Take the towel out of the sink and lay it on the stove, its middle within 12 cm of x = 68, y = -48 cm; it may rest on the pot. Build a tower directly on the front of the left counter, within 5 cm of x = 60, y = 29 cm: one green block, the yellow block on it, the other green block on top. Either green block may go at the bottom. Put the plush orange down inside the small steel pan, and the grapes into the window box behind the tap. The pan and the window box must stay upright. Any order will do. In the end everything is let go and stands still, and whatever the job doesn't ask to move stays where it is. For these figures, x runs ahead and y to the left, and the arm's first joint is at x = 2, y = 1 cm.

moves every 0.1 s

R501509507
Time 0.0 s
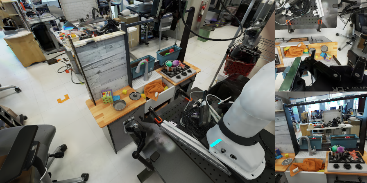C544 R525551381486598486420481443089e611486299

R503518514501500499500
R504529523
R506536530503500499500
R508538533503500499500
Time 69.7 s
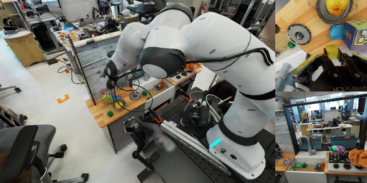C544 R464672433498596527400501490032e520541340

R497488451495472499490
R497489452496472499490
R497490453497472500490
R497490453497472500490
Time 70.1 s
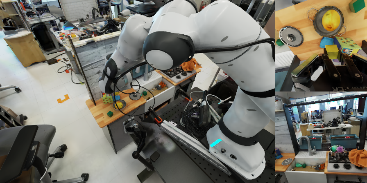C544 R459671420491597523407500463032e522535339

R497491453498472500490
R497491454498472500490
R498491454499472500490
R499492455500472500490
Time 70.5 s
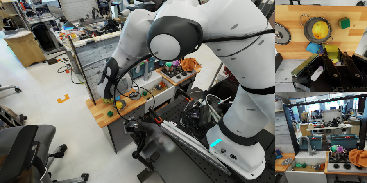C544 R452671406482597519423498437032e524530341

R500494457501472500490
R500496458501472500490
R502501461502472500490
R503504465503472500490
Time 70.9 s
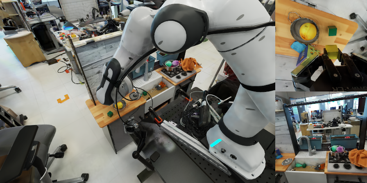C544 R447671394475596515443498418032e526528343

R508515475503476500490
R511522485502481499490
R513527493502485499490
R513526498502489499490
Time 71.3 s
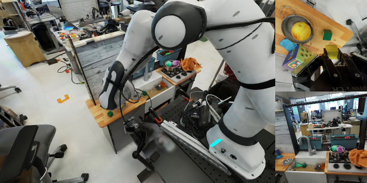C544 R447676389471595512458499409031e527530348

R511525499502492499490
R509522499501495498490
R506519499501496498490
R505517499501497499490
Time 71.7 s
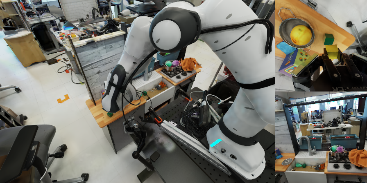C544 R448681389471595511461499408031e526534350

R505516499501497499490
R506516499501497498490
R507516500501497498490
R507515501501497498490
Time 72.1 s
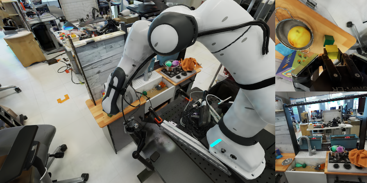C544 R448683388470595511462499408031e526536351

R507512501501497498490
R507509501500497498490
R507507501500497499490
R507506500500497498490
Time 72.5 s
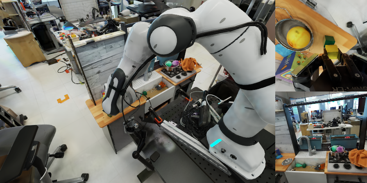C544 R447685388470595511462499407031e525537351

R508506500501498498490
R508506499501498498490
R507506499
R506504500
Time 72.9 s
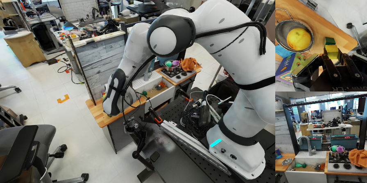C544 R448686388471595511464499407031e525538352

R505501500
R503499501
R502498501
R502498501
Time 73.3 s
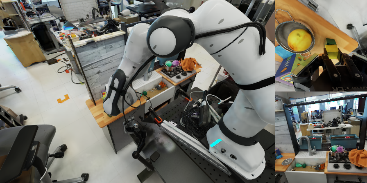C544 R449687389471595511464500407031e525538352

R502498500
R501498499
R501498499
R501498499
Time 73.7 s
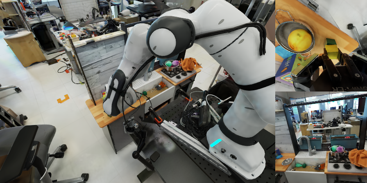C544 R449687388471595511464500407031e525538351

R501498499
R501498500
R501498500
R501498500
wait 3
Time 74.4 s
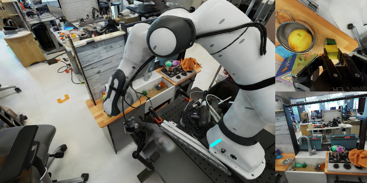C544 R449686389471595511464500407031e525538351

hold
hold
hold
R500501499500500500519
R500501499500500500519
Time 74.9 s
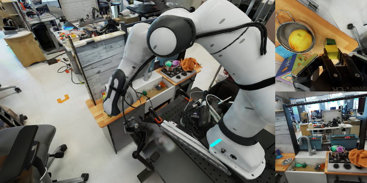C544 R449686388472595511464500407035e525538351

R500501500500500500519
R500501500500500500512
R499500500
R499500500
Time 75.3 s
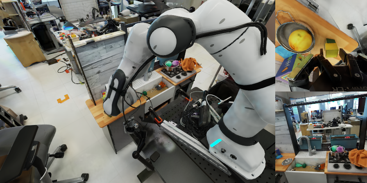C544 R449686388472595511464500407050e525537351

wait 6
R502490499
R504479499
R511466503
R519458507499502499500
R530466516499505499500
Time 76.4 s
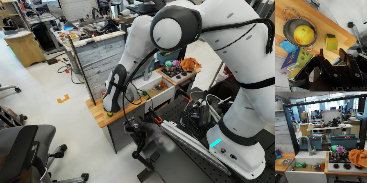C544 R450678390470595513463501407050e528532351

R538478524498507498500
R543490529498508498500
R543498533498508498500
R541500533499508499500
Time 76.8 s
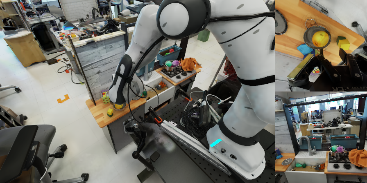C544 R461674400473595515455501411050e533526354

R538500533499508500500
R525499521499505501500
R523498520499505501500
R523497521500505501500
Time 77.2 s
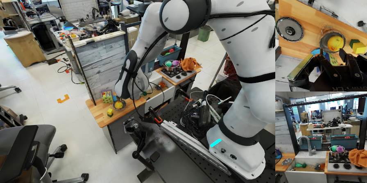C544 R471675409475595517449502414050e536525360

R527497526500506501500
R520497519500505502500
R523497522500505502500
R524498524500506502500
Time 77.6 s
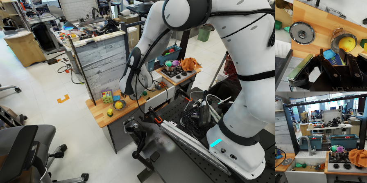C544 R478675417476595519443502418050e540525364

R528498528500506502500
R520498520500504501500
R521498522500504502500
R522497523500505502500
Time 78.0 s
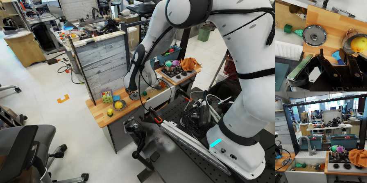C544 R486675426478595521437503422050e543525368

R526497528500506502500
R520498521500504502500
R521498523500504502500
R521498525500505502500
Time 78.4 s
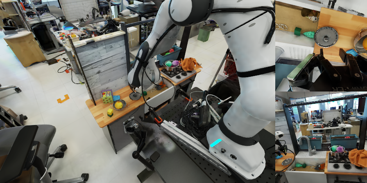C544 R494674434479595523432503427050e547525372

R524498529500506502500
R517498523500504502500
R518499526501504502500
R519500528501505503500
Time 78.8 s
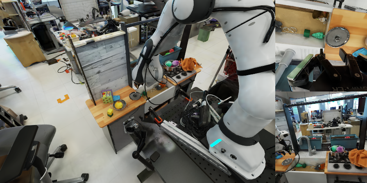C544 R502674441480595525427503431050e552525375

R522501533501506503500
R524509536501506503495
R524517538501507503495
R522524537501506503500
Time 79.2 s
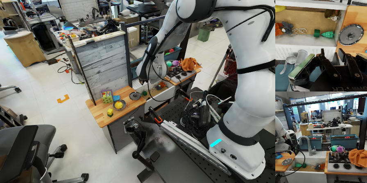C544 R511674449481594527423503437045e556525378

R514536532501505503500
R507546527501504503500
R502552524501504503500
R497556521502503503500
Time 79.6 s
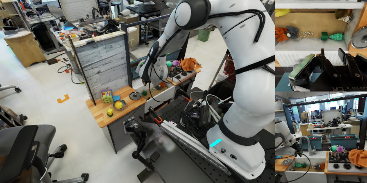C544 R518684457483595528419502442045e558535385

R494555519502503503500
R493551517502503503500
R493543515502502503500
R493536515502502503500
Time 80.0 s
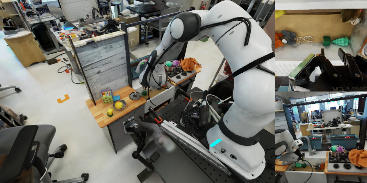C544 R518697459483594528418503443045e557547388

R493530514502502503500
R493525513501502503500
R494522512501502503500
R494520510501501503500
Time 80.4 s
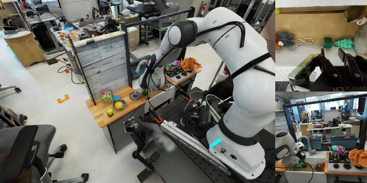C544 R517702461483594529417502444045e556553389

R495519509501501503500
R496518508
R496518507501502503500
R496516507501502503500
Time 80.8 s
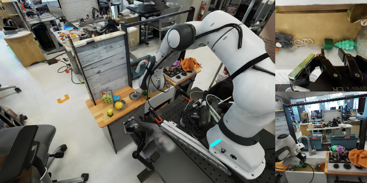C544 R517705461483594529417502444045e556556389

R496513506
R496511506
R496509505
R496508505
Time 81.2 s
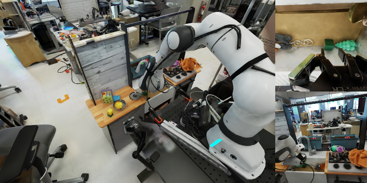C544 R517707462483594530417502444045e556558389

R496507504
R496507504
R497507503
R499505503
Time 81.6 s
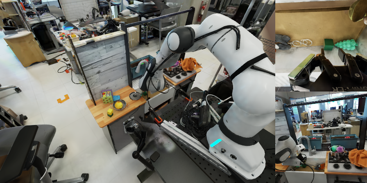C544 R516708462482594530417501445045e557559390

R499503502
hold
hold
R499498499
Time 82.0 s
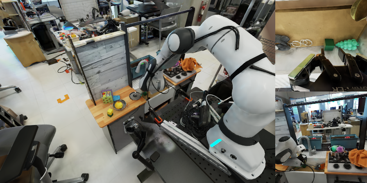C544 R516709463481593531416501445045e558561390

hold
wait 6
R502506499498501497500
R503514500497504496500
R502522502497504496500
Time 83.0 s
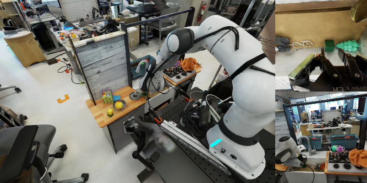C544 R516710463482594529416501446045e557562390

R498527506498503497500
R496529509
R496530511
R497523510
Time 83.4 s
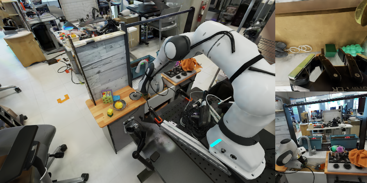C544 R516716463484594529415502447045e554567389

R498516509
R497510507
R497506505
R498505504
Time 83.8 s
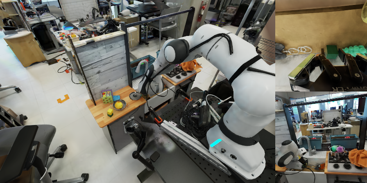C544 R515718465484594529415502447045e554571388

R499504503
R499504502500501499460
R499503501500500499460
R500503500500500500460
